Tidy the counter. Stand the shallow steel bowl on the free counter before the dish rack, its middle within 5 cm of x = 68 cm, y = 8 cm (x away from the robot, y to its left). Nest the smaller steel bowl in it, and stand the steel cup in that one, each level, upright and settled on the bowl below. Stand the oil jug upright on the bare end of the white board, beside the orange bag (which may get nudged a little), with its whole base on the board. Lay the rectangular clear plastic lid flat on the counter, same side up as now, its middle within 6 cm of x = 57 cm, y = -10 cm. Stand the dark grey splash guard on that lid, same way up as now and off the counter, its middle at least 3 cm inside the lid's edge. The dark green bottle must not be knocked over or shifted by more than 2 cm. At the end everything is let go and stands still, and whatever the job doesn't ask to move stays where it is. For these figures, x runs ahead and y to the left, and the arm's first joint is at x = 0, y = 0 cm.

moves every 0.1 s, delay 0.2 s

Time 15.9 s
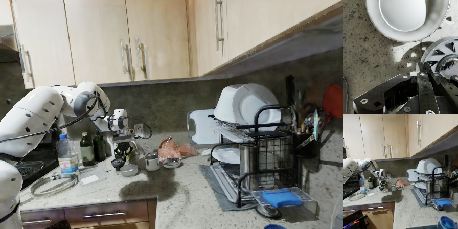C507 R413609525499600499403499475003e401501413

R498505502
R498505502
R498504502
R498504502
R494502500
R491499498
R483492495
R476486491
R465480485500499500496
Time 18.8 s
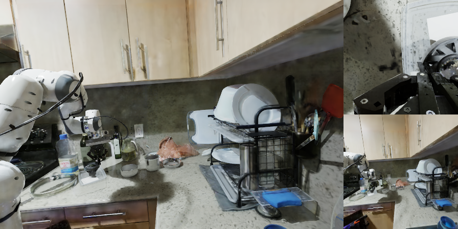C507 R376605509500600500410500456004e389485403

hold
hold
hold
hold
hold
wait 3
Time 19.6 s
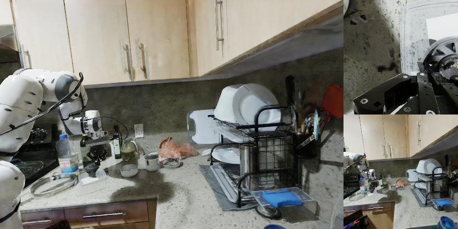C507 R376606508500600501411500455004e389485403

hold
hold
hold
hold
R500499499499500500514
R500499499499500500513
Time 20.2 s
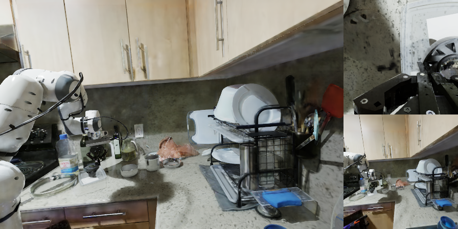C507 R376606508500600501411500454003e389485403

R500499499499500500511
hold
R500498500
R500498500
R500498500
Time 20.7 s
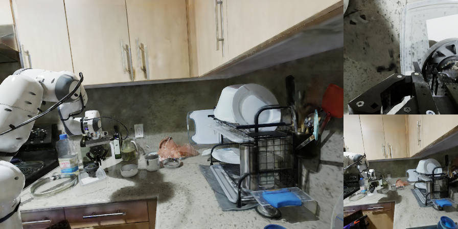C507 R376606508500600500411500454015e389485403

R500498500
R500498500
R500498501
R500498501
R500499502
R499486502
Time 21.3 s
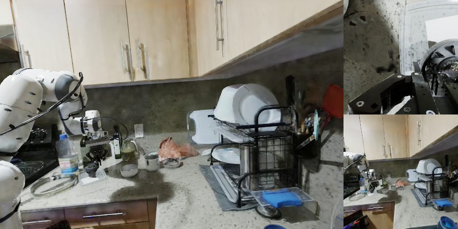C507 R376606508500600500411500454015e389485402

R499474502
R491464511
R482460519
R473473528
R468488535500499501500
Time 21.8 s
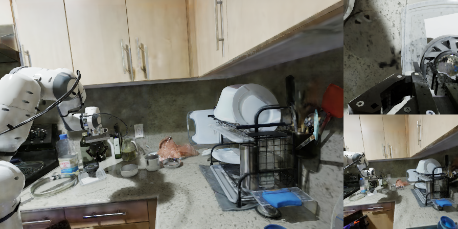C507 R375597510500600500411500454015e387484402

R465502540
R474511534
R479524535500502500540
R483533536500502499540
R482539538500502498540
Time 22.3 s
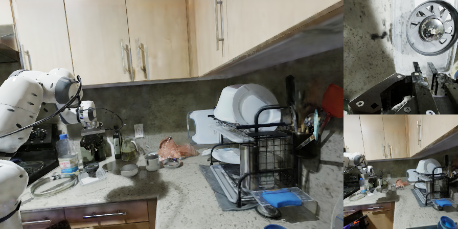C507 R363592519498600500413498451018e384488407

R485533532500503498540
R485535531500503498540
R488534530501503498538
R489533529501502498530
R490532527501502497520
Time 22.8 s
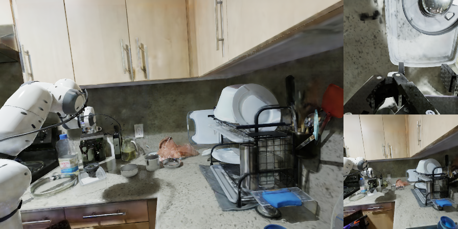C507 R356602527497600499413497450063e383498416

R492528524501503497512
R494524522501503497500
R496520520501503497500
R498518518501503497500
R499517516501503497500
